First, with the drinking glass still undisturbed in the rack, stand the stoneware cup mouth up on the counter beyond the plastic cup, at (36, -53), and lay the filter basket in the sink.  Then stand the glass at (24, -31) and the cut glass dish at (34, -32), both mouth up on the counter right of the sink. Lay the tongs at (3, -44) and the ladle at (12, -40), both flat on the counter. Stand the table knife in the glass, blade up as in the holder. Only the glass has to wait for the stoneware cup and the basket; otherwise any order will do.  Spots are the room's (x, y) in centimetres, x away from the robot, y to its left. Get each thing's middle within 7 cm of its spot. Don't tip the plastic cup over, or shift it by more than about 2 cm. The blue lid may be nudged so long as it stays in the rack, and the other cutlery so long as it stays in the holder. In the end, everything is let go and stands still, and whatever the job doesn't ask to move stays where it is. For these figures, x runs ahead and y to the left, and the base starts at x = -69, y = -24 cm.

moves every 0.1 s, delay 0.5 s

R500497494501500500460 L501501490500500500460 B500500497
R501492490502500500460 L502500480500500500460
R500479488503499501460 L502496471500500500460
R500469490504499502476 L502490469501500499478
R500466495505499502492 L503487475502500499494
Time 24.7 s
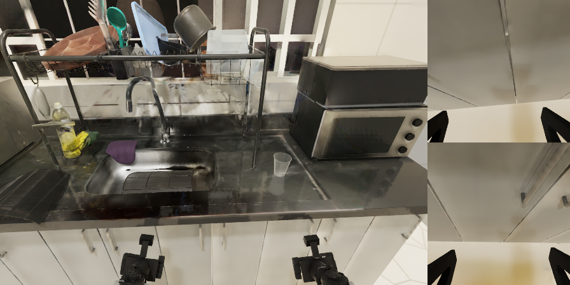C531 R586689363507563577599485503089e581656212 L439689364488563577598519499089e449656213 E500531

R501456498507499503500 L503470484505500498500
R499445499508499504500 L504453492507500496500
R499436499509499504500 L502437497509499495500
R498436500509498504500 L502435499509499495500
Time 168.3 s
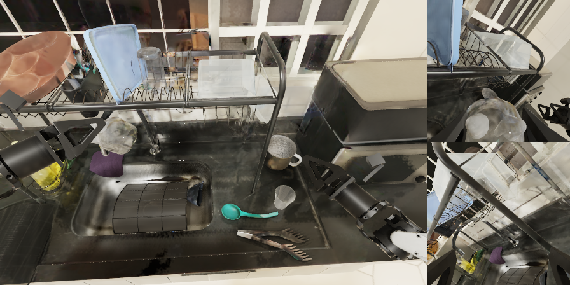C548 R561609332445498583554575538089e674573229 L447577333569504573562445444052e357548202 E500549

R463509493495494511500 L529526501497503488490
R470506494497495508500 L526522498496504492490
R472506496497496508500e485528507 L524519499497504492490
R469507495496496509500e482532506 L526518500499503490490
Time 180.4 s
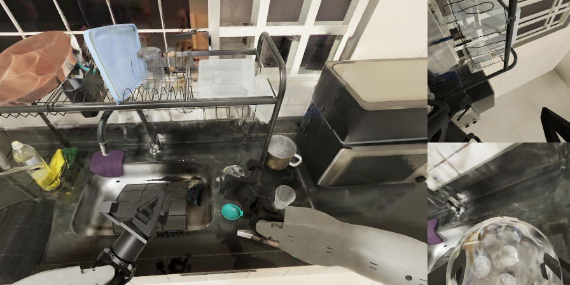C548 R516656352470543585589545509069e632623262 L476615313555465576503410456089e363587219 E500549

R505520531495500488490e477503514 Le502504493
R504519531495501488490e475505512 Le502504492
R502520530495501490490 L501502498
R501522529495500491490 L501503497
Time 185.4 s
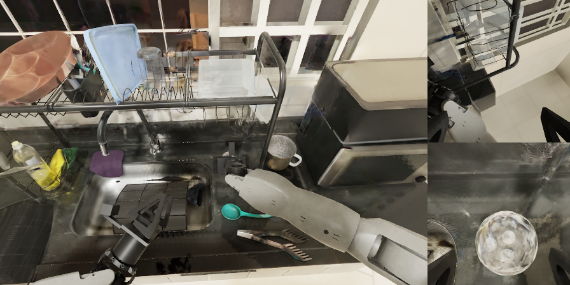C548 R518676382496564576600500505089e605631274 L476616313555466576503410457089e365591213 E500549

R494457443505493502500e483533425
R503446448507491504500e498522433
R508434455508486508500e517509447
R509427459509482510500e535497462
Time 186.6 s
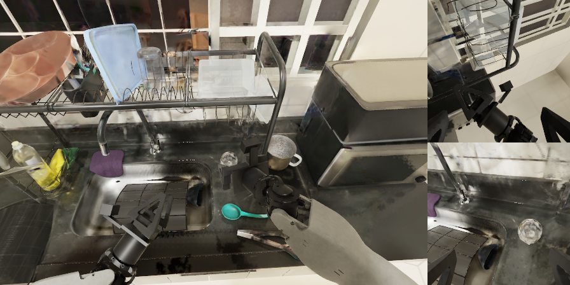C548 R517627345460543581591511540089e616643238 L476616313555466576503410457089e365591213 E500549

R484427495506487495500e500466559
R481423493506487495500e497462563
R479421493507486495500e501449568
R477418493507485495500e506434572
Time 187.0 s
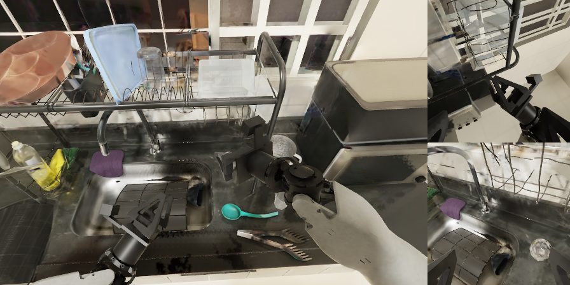C548 R512606341446539575583509556089e620637249 L476616313555466576503410457089e365591213 E500549

R477424500506488490500e509415579
R478428508505491485500e512393584
R479435520504495478500e512367589
R480439532503499471500e509341592
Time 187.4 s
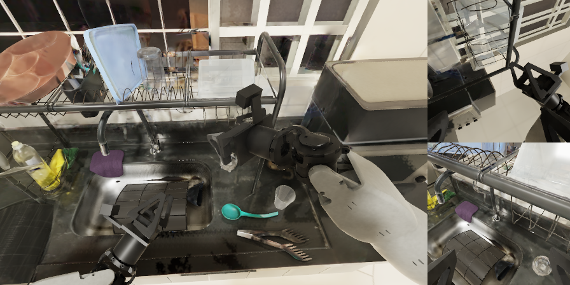C548 R507587340438538569575502566089e622628266 L476616313555466576503410457089e365591213 E500549

R477441542502501467500e502322592
R481447539502502469500e504328580
R479446549501504466500e495313578
R484450546501505469500e498320567
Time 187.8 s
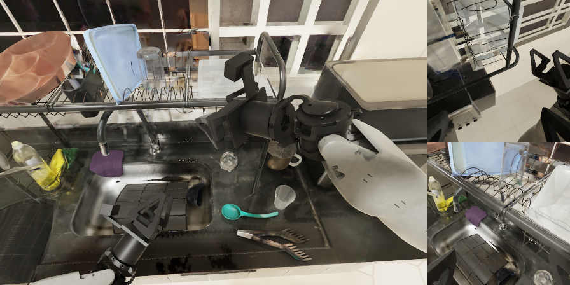C548 R501573339433538564568497573089e622616280 L476616313555466576503410457089e365591213 E500549

R489454544501506471500e500327556
R484458552499506474500e491335552
R478462560496507477500e482343549
R482464557496507480500e485351540
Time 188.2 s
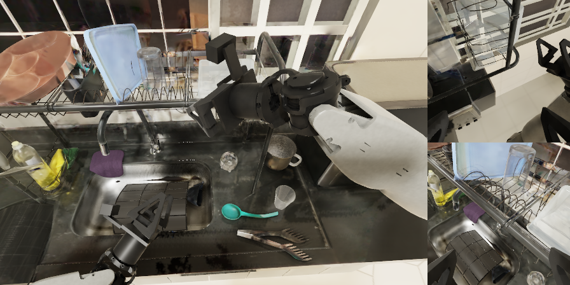C548 R497569341435544562566491575089e622602291 L476616313555466576503410457089e365591213 E500549

R477467563494507483500e477360537
R472471568492507487500e470371535
R476473561493507489500e474379527
R472476565491507492500e468391524
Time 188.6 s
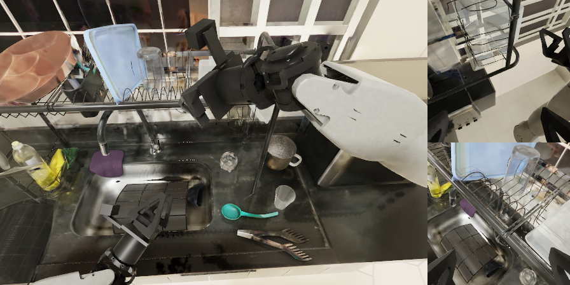C548 R493566345439551561563485576089e622587300 L476616313555466576503410457089e365591213 E500549

R468479567490506496500e463403522
R471480561491506497500e465413517
R470483559491506499500e462425515
R470485554491505501500e463437513
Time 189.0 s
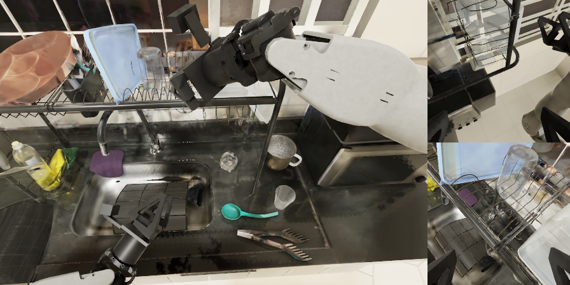C548 R489564352445558560563482576089e619570307 L476616313555466576503410457089e365591213 E500549

R472487546493504502500e465450510
R477488534495502502500e472464507
R484490519497501502500
R490495506
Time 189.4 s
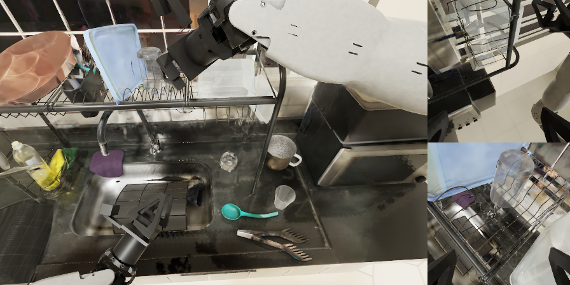C548 R483563362448564556564486575089e614555311 L476616313555466576503410457089e365591213 E500549

R495502506e494487500
R496504507498500501500e495485499
R496501507
R493491506499500502500
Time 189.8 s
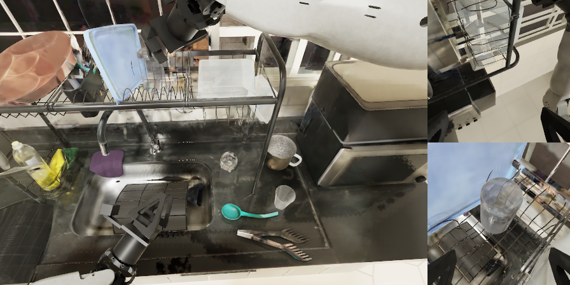C548 R472560378450569552567494574089e602538315 L476616313555466576503410457089e365591213 E500549

R493495504
R494500505498500500500
R496501504
R498501501
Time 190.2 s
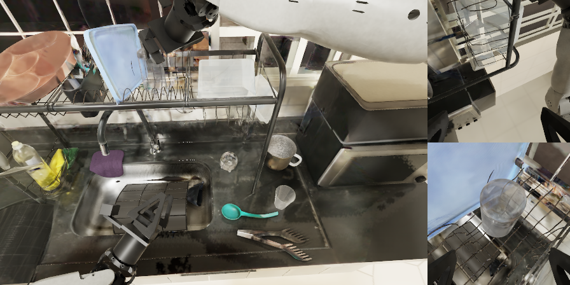C548 R471563381449571549568498573089e600535316 L476616313555466576503410457089e365591213 E500549

hold
hold
hold
hold
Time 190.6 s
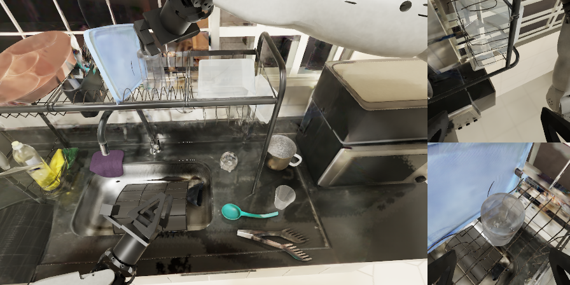C548 R469561384448570549568499573089e597534316 L476616313555466576503410457089e365591213 E500549

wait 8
R498502503500500500493
R495505505500500500493
R491513509
R487518512
R485524513
R485522512
R488515509
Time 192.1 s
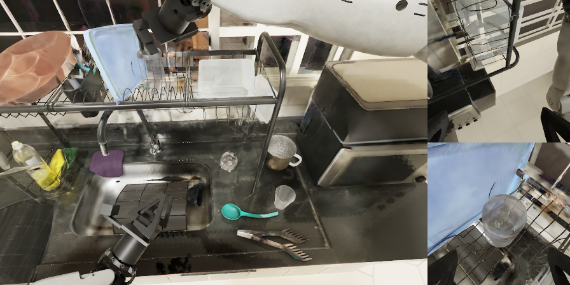C548 R468561384448570548568500573084e596534316 L476616313555466576503410457089e365591213 E500549

R491510508
R492508507
R494508508
R494508505
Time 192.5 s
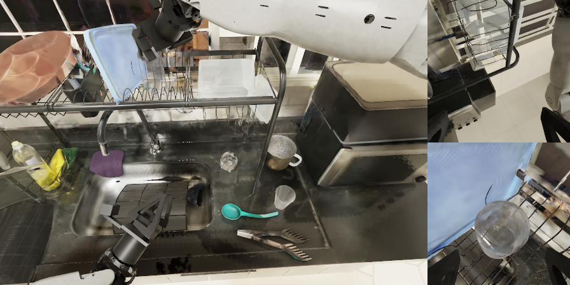C548 R464568389448571548568500574082e591537318 L476616313555466576503410457089e365591213 E500549

R495507504
R496504503
R497503504
R496504504
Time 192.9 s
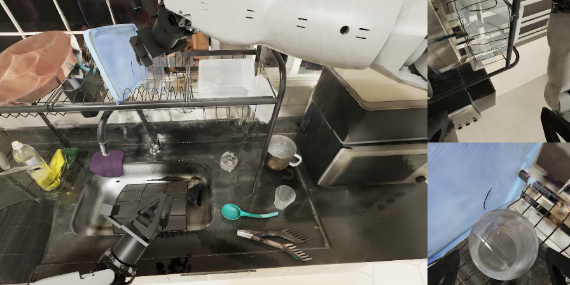C548 R460573392448571548568500574082e587539319 L476616313555466576503410457089e365591213 E500549

R495505504
R496504503
R498501501
hold
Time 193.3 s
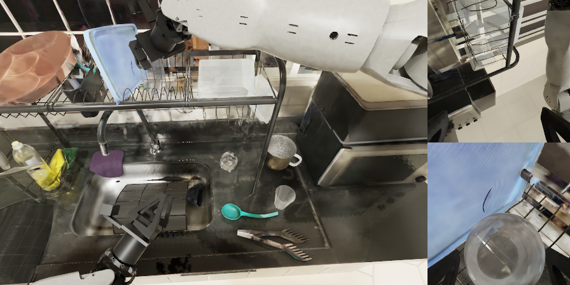C548 R459575393448571548568500574082e585541319 L476616313555466576503410457089e365591213 E500549

hold
hold
hold
hold
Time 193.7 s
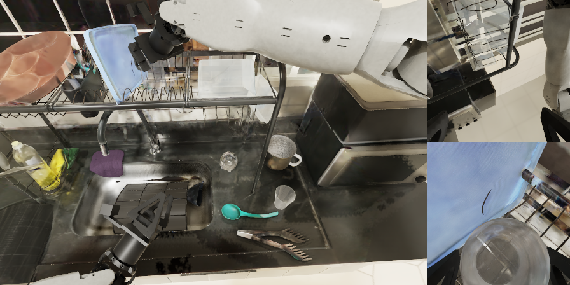C548 R458577394448571548568500574082e583541320 L476616313555466576503410457089e365591213 E500549

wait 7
R500499500500500500492
R500499500500500500492
R500499500500500500485
R500499500500500500485
R500499500500500500485
R500499500500500500485
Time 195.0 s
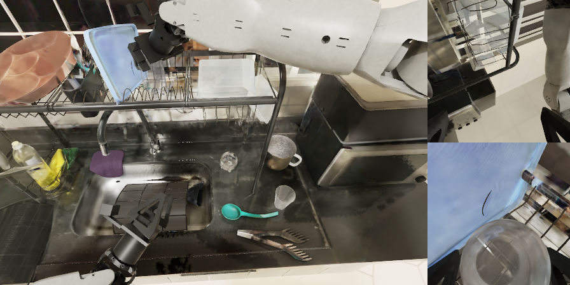C548 R457577394448570548568500574080e583542320 L476616313555466576503410457089e365591213 E500549

R500499500500500500492
R500499500500500500492
R500499500500500500492
hold
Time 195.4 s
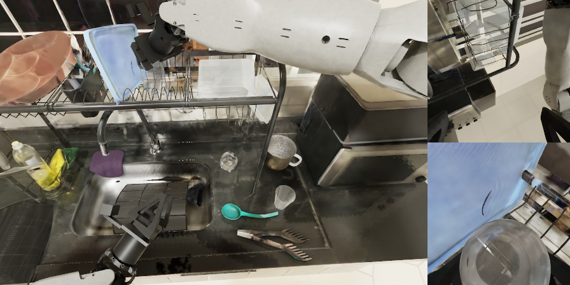C548 R457577394448570548568500574066e583542320 L476616313555466576503410457089e365591213 E500549

hold
hold
R501495500
R501491500
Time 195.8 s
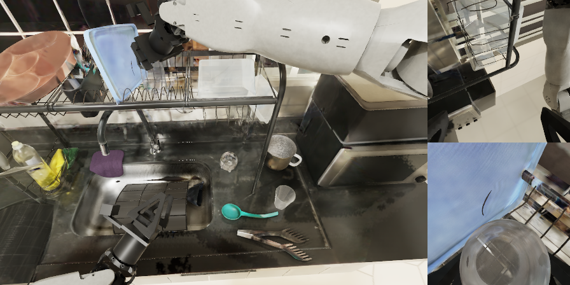C548 R457577394448570548568500573066e583541320 L476616313555466576503410457089e365591213 E500549

R502481500
R502473500
R506464499
R509452500 Le502503494
R508459502 Le502503493
R511463497501502503490 L501502498
R514466489500502504490 L500501498
R511471488500501504490e519483494 L499497501
R516472486501503507490e527490493 L499496502
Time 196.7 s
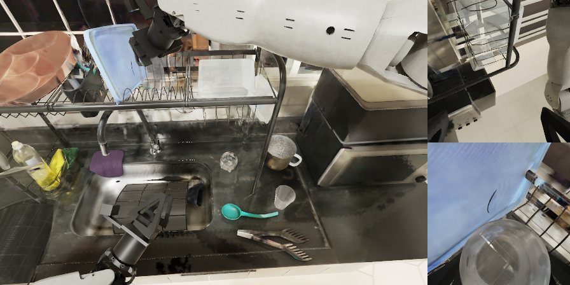C548 R458572392448572545567501574066e584539319 L476615313555466576504410457089e365592213 E500549

R518474478502505511490 L500498501
R519481471500504512490 Le503504492
R522487472500505512490 Le503505492
R521488472500505512490 L500502498
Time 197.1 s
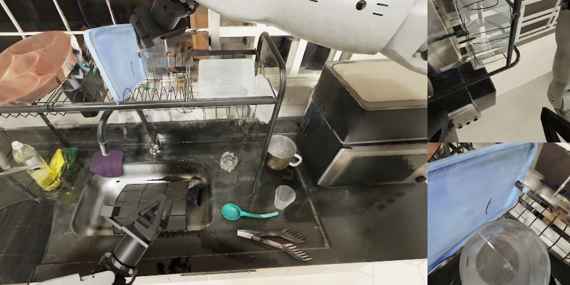C548 R463561390447571546568504573066e589535318 L477616312555466576503410457089e366593212 E500549

R521487469499505513490e534528491
R514489482500503508490e519527495 L499496502
R514490481500503509490e520525494 L499496502
R517497475499505511490 L499498501
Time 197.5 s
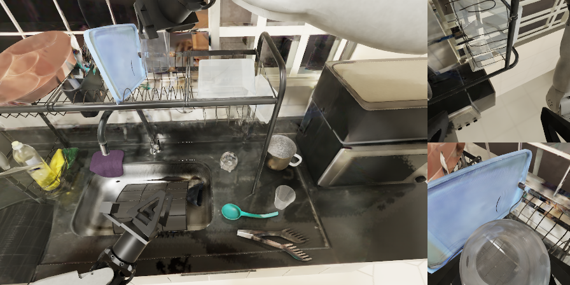C548 R469553381441562551572512569066e601534315 L476615313555465576504410456089e366593211 E500549

R518492467499504513490 Le503504492
R522495471499504514490 Le503505492
R523496472500503516490e531534482 L501501497
R520500478500502513490e525534484 L501501498
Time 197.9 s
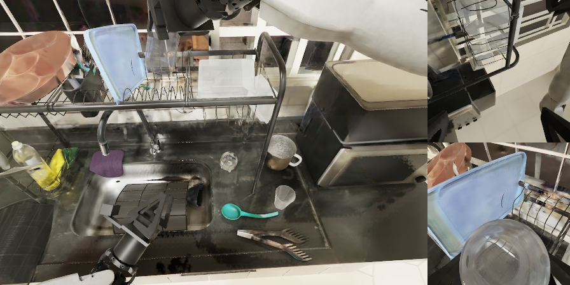C548 R476549372436554555574522564066e613543312 L476615313555466576503410457089e366594210 E500549

R519508475500502514490e526538480 L499496501
R520515472499501516490 L499496502
R517510477499501513490 L500498501
R520508480500502512490 Le503504493
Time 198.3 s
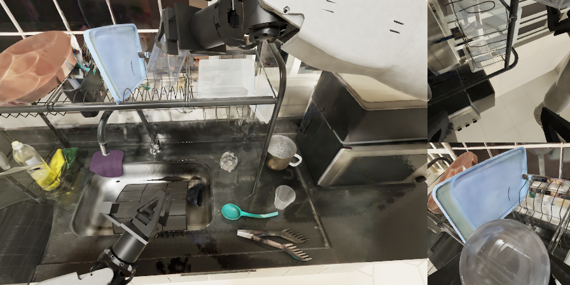C548 R482549360431544558572536559066e623552307 L476615313555465576503410457089e367595208 E500549

R520503478501502516490 Le503504492
R515503477501500514490e519531474
R518510478500501512490e518533471
R519512476500501515490 L499497501
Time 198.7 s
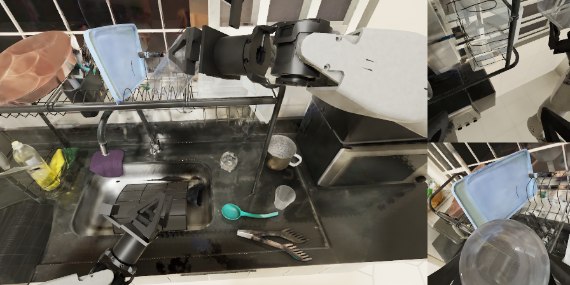C548 R489554350425530558565550557066e633566299 L476615313555466576503410457089e367595208 E500549

R516510475499500514490 L499497501
R516518483499501513490 L500498501
R514521491501501514490 Le503504493
R508515493500500509490 Le503504492
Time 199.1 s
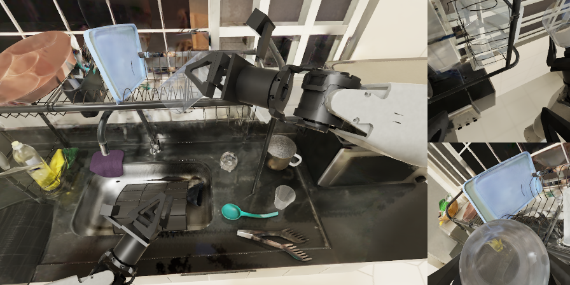C548 R496556342422516561556560557066e642575289 L477616313555466576503410457089e368597206 E500549

R505515493499499506490e504516484
R504515496501499509490e502520482
R505523498502499513490 L499497500
R505538500499499511490 L499497500
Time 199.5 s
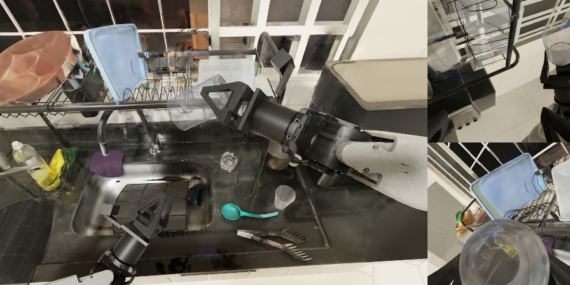C548 R501562335421503561545570555066e648585279 L476616313555466576503410457089e368597206 E500549

R505528503498500507490 L499498500
R505520502500500508490 L503498501e505508494
R504518501502499512490 L506498502e508512494
R504531501501499512490e493527480 L508499502
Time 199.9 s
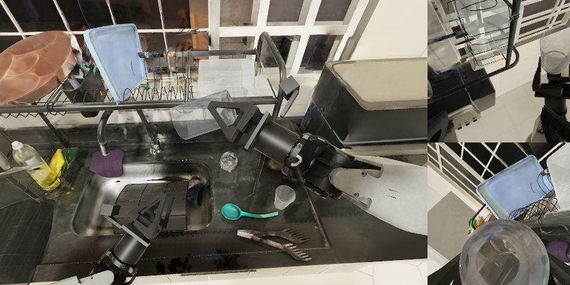C548 R504569332420489559533575558066e650593271 L477616313555466576503410457089e369598205 E500549

R503529502499500507490e493522484 L506499500
R502524499500499508490 L508497502
R502518499501499510490 L510496504
R503517502500500509490 L511495504
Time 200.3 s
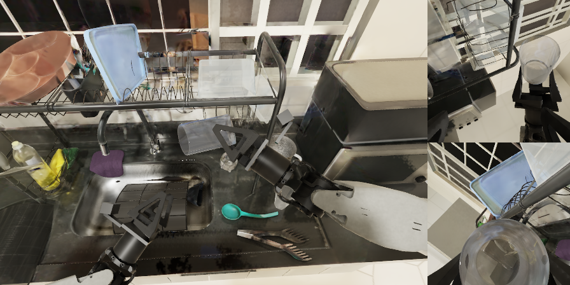C548 R505582332421482559524579556066e651600265 L477615313556466576504410457089e369598204 E500549

R501516501500499507490 L509496503500500498500
R502511501501500505490 L507497502
R501505500501500504490 L505497502
R500502500501500504490e495508494 L505497501
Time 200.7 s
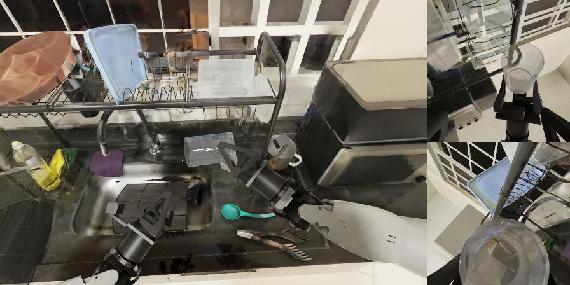C548 R507595332424471558512582557066e648609257 L480616314555467576504410457089e371603203 E500549

R500500501501500504490 L505497501
R500500500501499504490 L505498501
R500501499501499503490 L504498502
R501502500501499503490 L504497502
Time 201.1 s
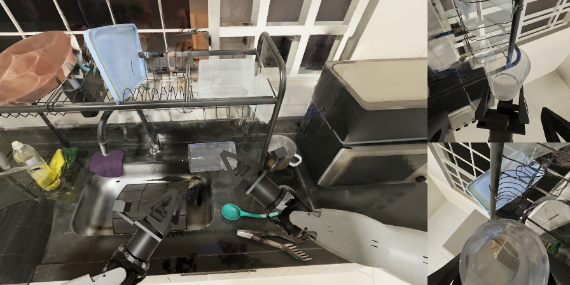C548 R508603332426465558505583556065e646614255 L483615315555466576502409458089e374607203 E500549

R501501501501499503490 L504497502
R499499500 L503497501
R499496500 L501498500
R499493500 Le503502497
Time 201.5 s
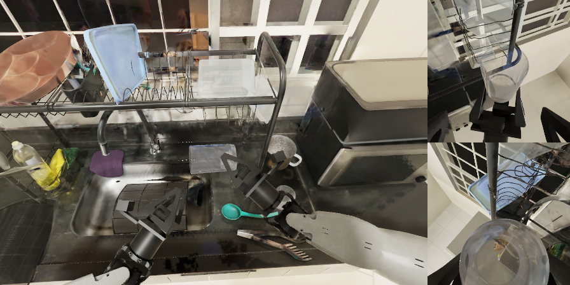C548 R508605333427462557502582557065e645616253 L485615315555466576502409458089e375609204 E500549

R499493500 Le503502497
R499492500
R500492500
R500493501
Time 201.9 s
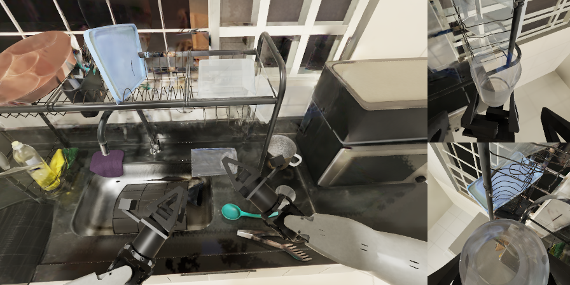C548 R508608333428461557500583556065e644618252 L486615316554465576502410457089e376611204 E500549

R500494501
R500495500
R500497500
R500498500
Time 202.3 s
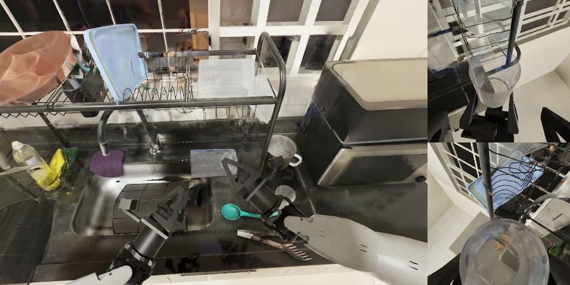C548 R508609332428461557500583556065e644618252 L486615316555465576502410457089e377611203 E500549

R500498500 L501498500
R500498500 L501498500
L500498500
L500498500
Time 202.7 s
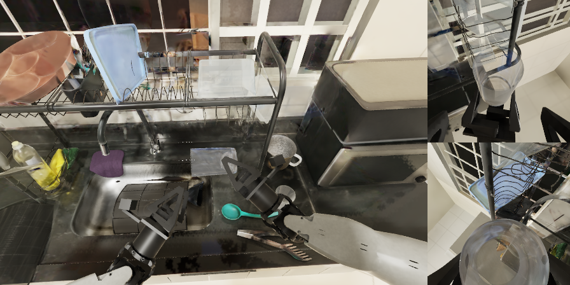C548 R508608332428460557499582557065e644618252 L486615316555465576502410457089e377612204 E500549

hold
L504493507
L508488514
L513481523501501499500
L515479525
L514481521
L512487518
L511491515
L509493513
L507492510
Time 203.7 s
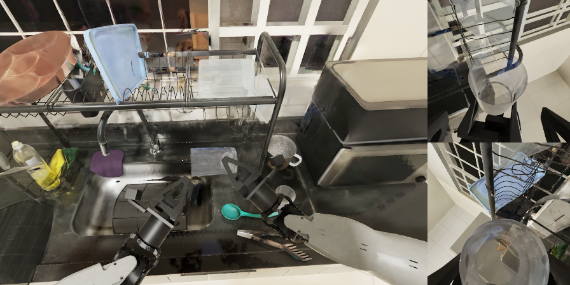C548 R508607332428460556499582557065e644618252 L490611322555466576502409458089e380616207 E500549

L506494508
L505496505
L504497505
L504497506
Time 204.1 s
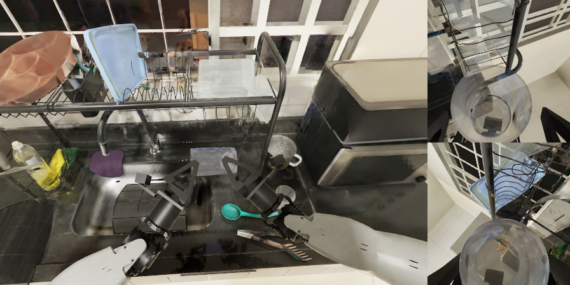C548 R508607332428460556499582557065e644618252 L494607328555465576501409458089e384621212 E500549

L505496506e508506503
L505495506e508507503
L503496504
L501499502
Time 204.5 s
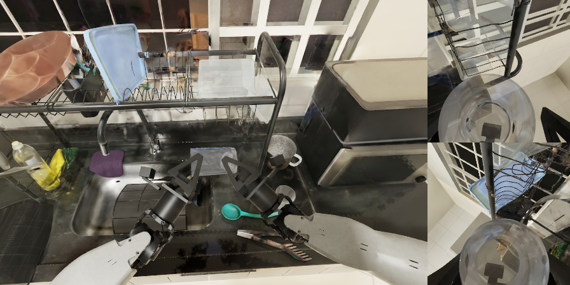C548 R508607332428460556499582557065e644618252 L496605331555465576501410457089e387624215 E500549

L500498502
L500498501
hold
hold
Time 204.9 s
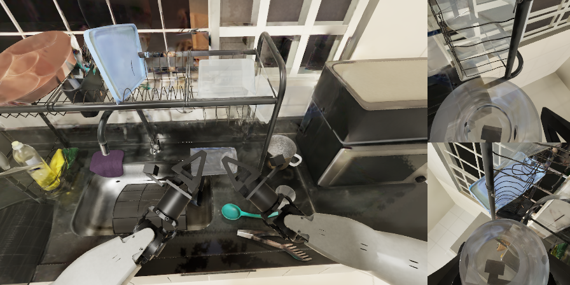C548 R508607332428460556499582557065e644618252 L498604333555465576501409458089e389626216 E500549

hold
L500499501500501500492
L500499501500500500492
L499499500500500500485
L500498500500500500485
L500498499500500500485
L500498499500500500485
L500499500500500500492
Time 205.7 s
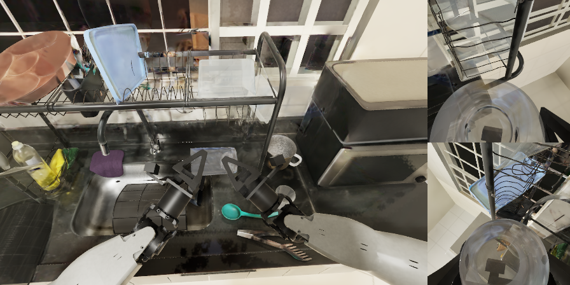C548 R508607332428460556499582557065e644618252 L498605333556465575501409458083e389627217 E500549

L500499500500500500492
L500498500500500500492
hold
hold
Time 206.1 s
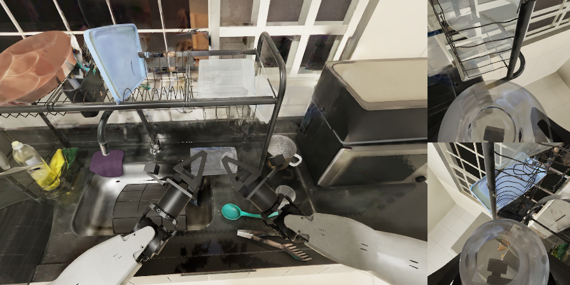C548 R508607332428459556498582557065e644618252 L498605333556466576501409458069e389627217 E500549

hold
R500499500500500500525
R500499500500500500525
R500499500499500500518
L500496499
L500496499
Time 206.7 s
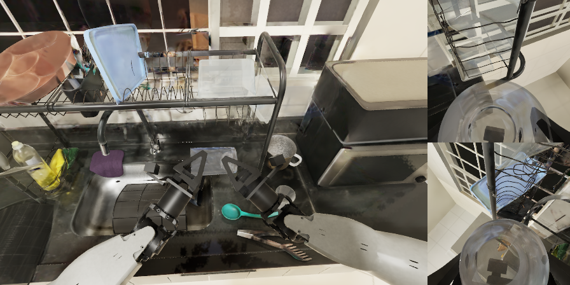C548 R508607332428459556498582557065e644618252 L498605333556466576501409458069e389627217 E500549

L500496499
L501497499
R504502496 L501497499
R508504493 L500497500
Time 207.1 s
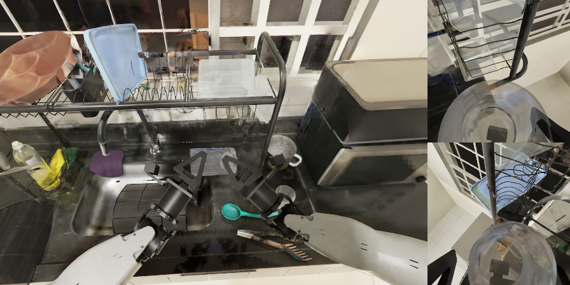C548 R508607332428459556498582557089e644618252 L498606334556467576502409459069e389627217 E500549

R516509487 L500498500
R523514483 L500498500
R530517482499503495500 L497503501
R532517483499505490500 L495509502
R534513484499506486500 L492519504500500503490
R536512487498507484500e530465473 L491526505499499505490
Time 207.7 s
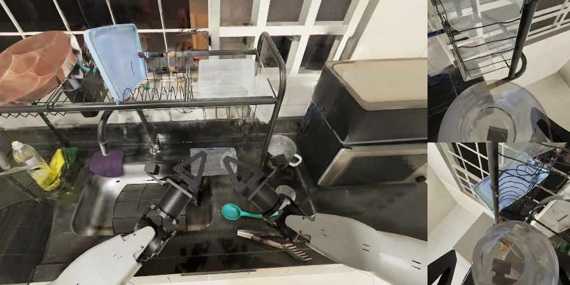C548 R510606331428458555497581558089e646617251 L498606334556466576502409459069e389627217 E500549

R524507491499505489500e519477480 L492520504499499504490
R523509489499505489500 L498517503499498509490
R526511487498506485500 L504515503500498515490
R522506489499504490500 L502508504500498510490
